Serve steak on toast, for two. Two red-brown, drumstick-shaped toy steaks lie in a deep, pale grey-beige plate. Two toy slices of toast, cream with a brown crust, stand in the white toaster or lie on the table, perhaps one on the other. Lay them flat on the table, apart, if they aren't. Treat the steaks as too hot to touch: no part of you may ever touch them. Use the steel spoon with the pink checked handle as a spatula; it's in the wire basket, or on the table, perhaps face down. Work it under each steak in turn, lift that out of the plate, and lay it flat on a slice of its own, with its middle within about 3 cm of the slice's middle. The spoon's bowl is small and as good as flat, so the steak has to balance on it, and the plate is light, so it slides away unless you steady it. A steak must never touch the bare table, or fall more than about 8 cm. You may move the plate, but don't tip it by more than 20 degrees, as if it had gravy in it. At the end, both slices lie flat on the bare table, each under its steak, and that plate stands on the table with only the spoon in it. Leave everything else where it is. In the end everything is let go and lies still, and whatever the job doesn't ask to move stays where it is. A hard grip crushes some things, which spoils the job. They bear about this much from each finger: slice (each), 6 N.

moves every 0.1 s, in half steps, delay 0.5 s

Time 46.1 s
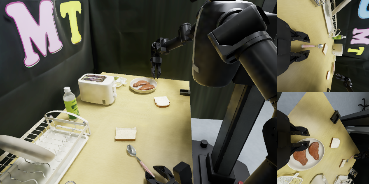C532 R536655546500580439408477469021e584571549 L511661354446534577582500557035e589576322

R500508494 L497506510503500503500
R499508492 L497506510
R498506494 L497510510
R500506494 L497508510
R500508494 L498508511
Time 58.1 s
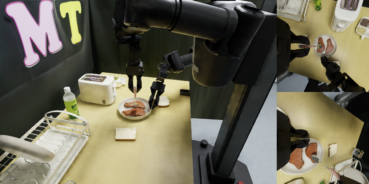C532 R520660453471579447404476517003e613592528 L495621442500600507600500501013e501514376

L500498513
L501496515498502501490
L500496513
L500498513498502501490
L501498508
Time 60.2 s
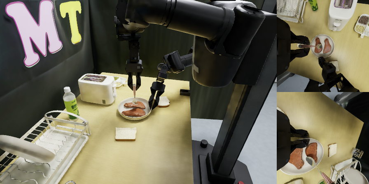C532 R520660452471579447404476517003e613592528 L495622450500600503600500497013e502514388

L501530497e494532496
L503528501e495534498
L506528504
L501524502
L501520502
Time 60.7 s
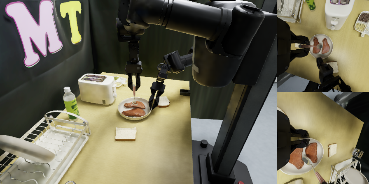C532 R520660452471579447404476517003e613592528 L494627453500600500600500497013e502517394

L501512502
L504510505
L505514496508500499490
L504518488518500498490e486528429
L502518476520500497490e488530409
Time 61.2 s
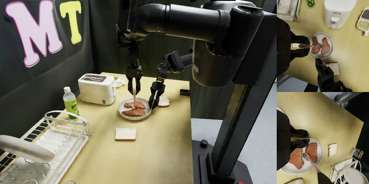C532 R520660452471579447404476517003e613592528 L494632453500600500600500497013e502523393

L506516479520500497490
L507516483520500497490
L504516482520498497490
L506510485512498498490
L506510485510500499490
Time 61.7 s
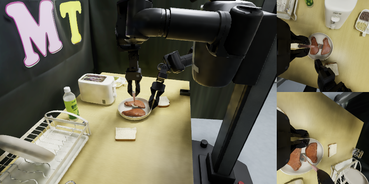C532 R520660452471579447404476517003e613592528 L494636452500600509600501496013e501526385

L502512489515500499490
L501514483514498497490
L501512485512498498490
L504512486510500499490
L504512488510500499490
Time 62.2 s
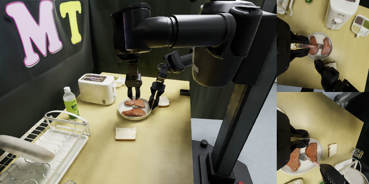C532 R520660452471579447404476517003e613592528 L494638449500597524600501496013e501530369

L503510490508498497490
L503506497
L503504503
L504502507
L503500509
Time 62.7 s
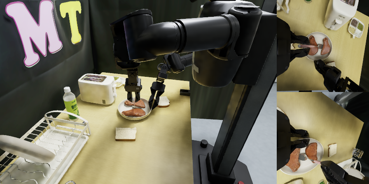C532 R520660452471579447404476517003e613592528 L494641447501594535600501496013e503533360

L504500511
L502500512
L502500512
L504500511
L504500511
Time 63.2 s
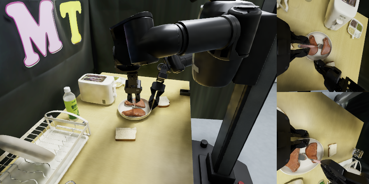C532 R520660452471579447404476517003e613592528 L494642448501593536600500497013e503534358

L505500513
L504500511
L505500509
L505500509
L504500507
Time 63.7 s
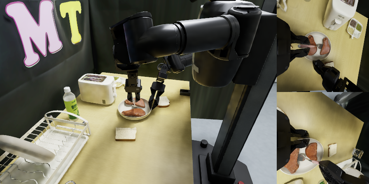C532 R520660452471579447404476517003e613592528 L494642449501593536600500497013e503534360

L504500507
L504500507
L504500507
L504500507
L504500507
L504500507
L504500507
L504500507
L504500507
L504502507506502500490
L504504507508502499490
L503510503511502496490
L503512503514504497490
L504514499511502496490
L505514496511502496490
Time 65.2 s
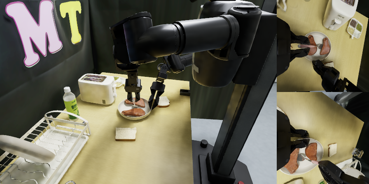C532 R520660453470579447404476517003e613592528 L494642450501593537600500497013e503535360

L502514495511502496490
L502514493509502497490
L502512495508502497490
L501512496508502497490
L501512496510502499490
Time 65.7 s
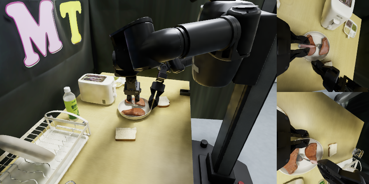C532 R520660453470579447405476517003e613592528 L493644451504588547600499493013e505537354

L501512496510500499490
L501512496509500497490
L501512497509502497490
L501512497510500499490
L501512497512500498490
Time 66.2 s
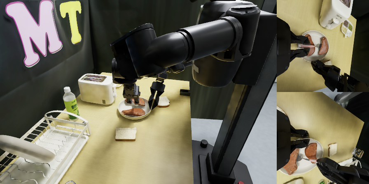C532 R520660453470579447404476517003e613592528 L493646451506584554600499491013e507540350

L501510497508500497490
L501510496504500499490
L502508499506500498490
L501506497
L501504496
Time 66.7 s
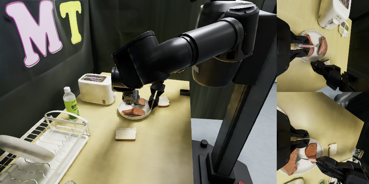C532 R520660453470579447404476517003e613592528 L493648451508578562599499489013e509544347

L501502496
L501502496
L501502497
hold
hold
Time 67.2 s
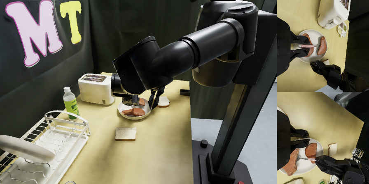C532 R520660453470579447404476517003e613592528 L493649451508576565599498489013e510546346

L501500497
L501500497503500501490
L499502496509500501490
L500502494513500500490
L499504490515500499490
L497504491515500499490
L497506491508500499490
L497504492508500499490
L496498495515502499490
L495500491515500499490
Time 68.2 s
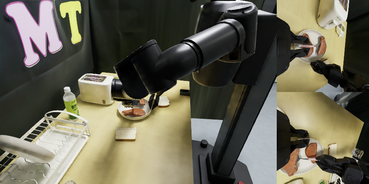C532 R520660452471579447404476517003e613592528 L493650450509570571599499489013e512548343

L490498491515498499490
L492496496509500501490
L492496494507500502490
L490490497513500500490
L489494493512500498490
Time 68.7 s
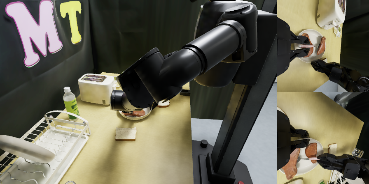C532 R520660452471579447404476517003e613592528 L493650448510562578599499488013e515552341

L489496493510498499490
L491494499508498499490
L496494499
L496496501
L497494503
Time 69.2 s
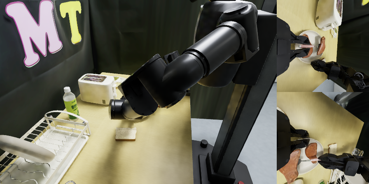C532 R520660452471579447404476517003e613592528 L492650447511555583599500487013e517555340

L499494503
L499494503
L499496503
hold
hold
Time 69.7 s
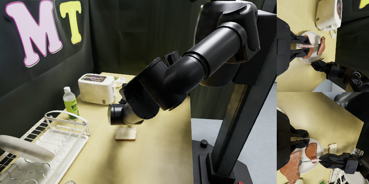C532 R520660452471579447404476517003e613592528 L491649447510552585599499488013e517556339

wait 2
L499498498
L499498498501500497490
L499494496500500494490
L496494493497500492490
L494492483499500492490
L494492475499500490490
L495498479498498494490
L495498480499498496490
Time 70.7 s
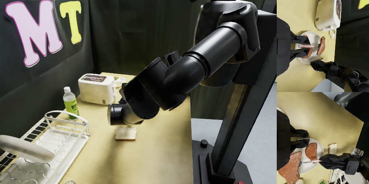C532 R520660452471579447404476517003e613592528 L491648446511551585599498488013e518556339

L500498475
L495498468499500496490
L495498468499500496490
L495498468
L498500469499498498490
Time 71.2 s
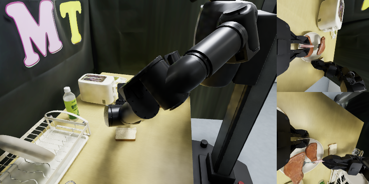C532 R520660452471579447404476517003e613592528 L490647442514551585599491489013e518554337

L497502467
L497502467
L497502467499498498490
L501504472
L501504472
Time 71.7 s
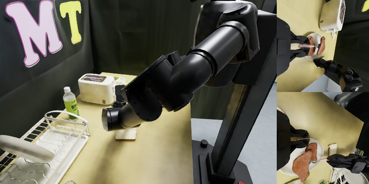C532 R520660452471579447404476517003e613592528 L489646435515551585599489489013e520553334

L500504470
L499504466
L501504466
L501504466
L501504466
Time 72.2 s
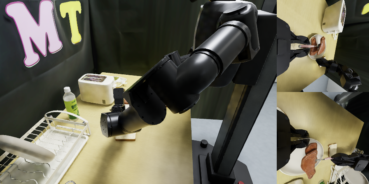C532 R520660452471579447404476517003e613592528 L488645428514551585599489490013e522552331

L500504477
L500504477497498499490
L501504472
L501504466
L499504466
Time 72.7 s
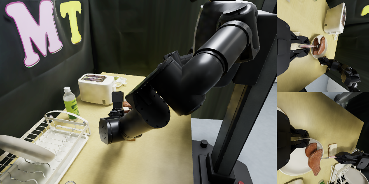C532 R520660452471579447404476517003e613592528 L487645421514551585599489490013e524551329

L501504466
L501504466
L500504477
L500504477499498498490
L501502472
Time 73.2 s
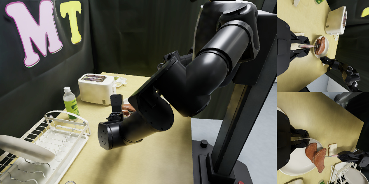C532 R520660452471579447404476517003e613592528 L486645414514552585599488491013e526550326

L500504464
L501504466
L499504466
L499504466500498500490
L500504477
